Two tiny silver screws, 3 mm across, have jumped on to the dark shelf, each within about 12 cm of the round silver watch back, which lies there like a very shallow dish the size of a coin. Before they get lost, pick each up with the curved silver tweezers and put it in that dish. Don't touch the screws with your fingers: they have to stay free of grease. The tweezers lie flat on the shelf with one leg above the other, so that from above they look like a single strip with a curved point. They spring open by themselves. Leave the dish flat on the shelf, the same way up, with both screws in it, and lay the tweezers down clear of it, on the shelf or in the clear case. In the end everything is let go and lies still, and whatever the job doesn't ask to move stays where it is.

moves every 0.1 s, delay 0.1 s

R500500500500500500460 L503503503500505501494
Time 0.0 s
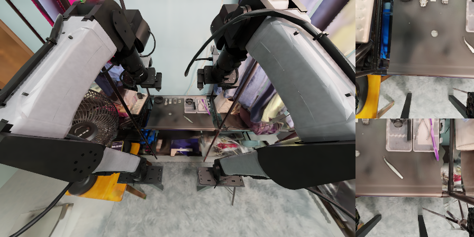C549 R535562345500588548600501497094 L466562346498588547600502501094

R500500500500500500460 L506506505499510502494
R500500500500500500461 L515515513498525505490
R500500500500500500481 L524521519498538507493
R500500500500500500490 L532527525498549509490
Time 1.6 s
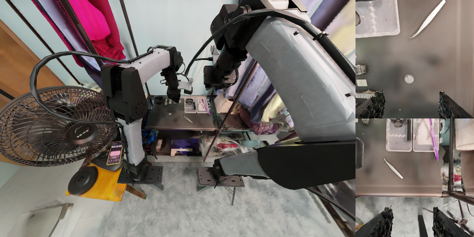C549 R535562345500588548600501497037 L500597370519598510481514403047

L534533492493554510493
L527529486493546510490
L522525484493540509494
L512518484494530508490
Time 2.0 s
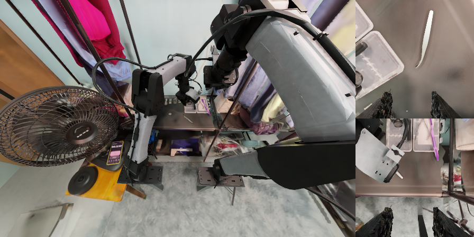C549 R535562345500588548600501497037 L513608372514599499436509423035

L505513485494522507493
L499507486494513506500
L496504488495508505500
L495503489495505505500
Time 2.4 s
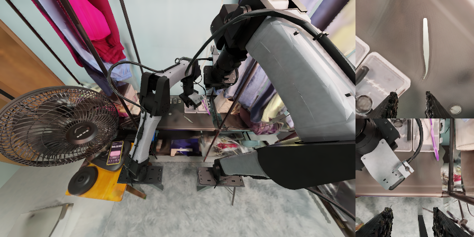C549 R535562345500588548600501497037 L517611371511599496422506437027

L495503488495504505500
L495503488495504505500
L496503488494503504500
L496503489495503504500
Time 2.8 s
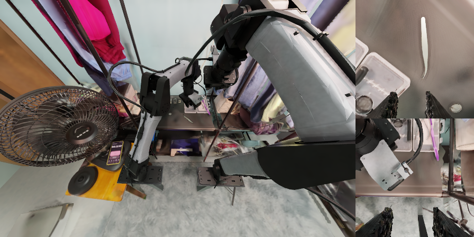C549 R535562345500588548600501497037 L517611370510599496421505439027

L497503492496502503500
L497502494497501502500
L498500497
hold
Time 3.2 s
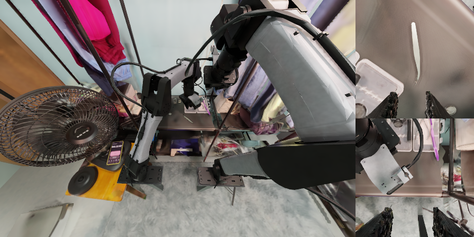C549 R535562345500588548600501497037 L516612368507599492420501441027

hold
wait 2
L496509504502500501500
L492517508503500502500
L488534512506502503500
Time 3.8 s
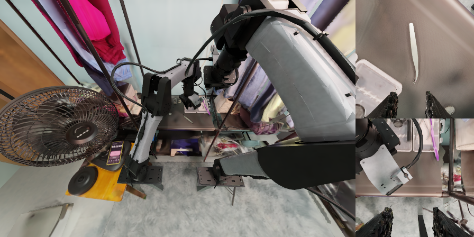C549 R535562345500588548600501497037 L515613367505599491419499441027

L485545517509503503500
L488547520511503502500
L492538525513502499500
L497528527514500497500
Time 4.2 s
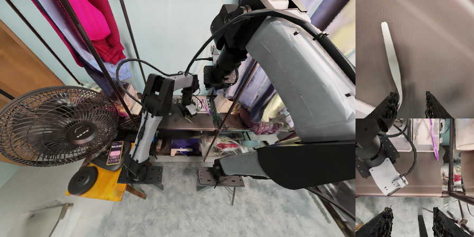C549 R535562345500588548600501497037 L511630366497599489417491445027

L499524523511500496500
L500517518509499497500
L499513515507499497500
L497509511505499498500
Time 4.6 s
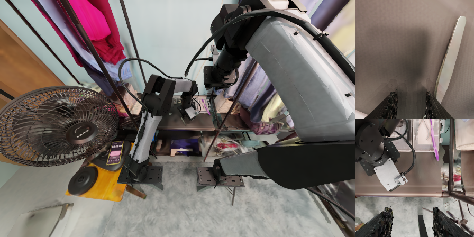C549 R535562345500588548600501497037 L511637370499600496416497445027

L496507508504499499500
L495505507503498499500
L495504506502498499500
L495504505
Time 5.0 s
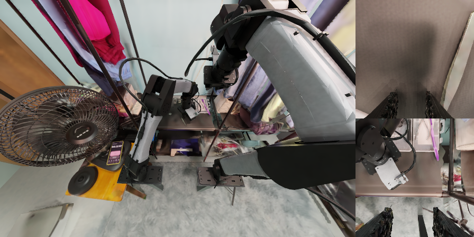C549 R535562345500588548600501497037 L512638371500600498416499445027

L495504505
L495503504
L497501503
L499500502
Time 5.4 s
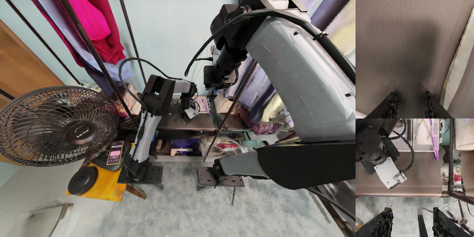C549 R535562345500588548600501497037 L511639371500600498417499444027

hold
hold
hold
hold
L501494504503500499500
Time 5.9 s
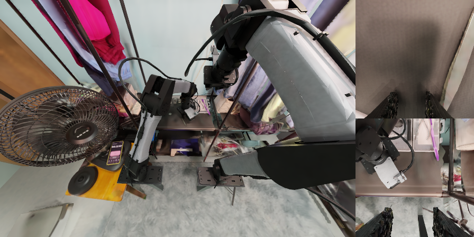C549 R535562345500588548600501497037 L511639372500600499417500444027

L503488507504500498500
L501480504503500499500
L498472501
L490469495500500500500
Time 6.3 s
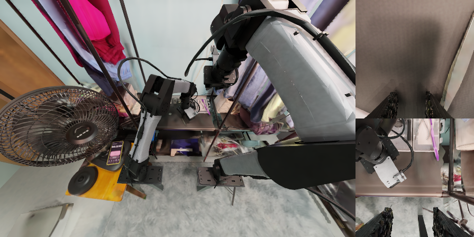C549 R535562345500588548600501497037 L510639372500600500417500444026

L482466489
L479477485499502500512
L479492483499502500512
L488503489499503500507
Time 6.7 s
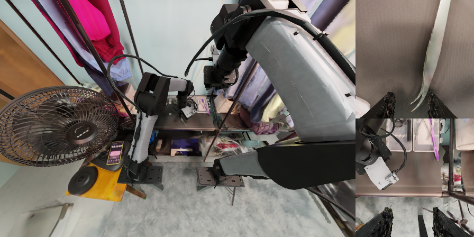C549 R535562345500588548600501497037 L504636370500600499418500443034

L497508496
L504502503503502498500
L506501504503502498500
L505500503502501499500
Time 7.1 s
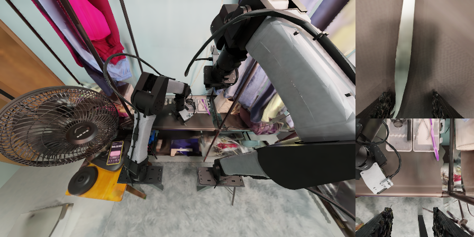C549 R535562345500588548600501497037 L501639367499600497417498444038

L505500502
L504500501
L504500501
L504500501
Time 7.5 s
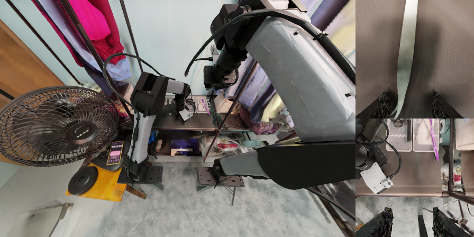C549 R535562345500588548600501497037 L501639368500600499417499444038

L504500501
L504500501
L503500501
L502500499
L500500497
L500500497
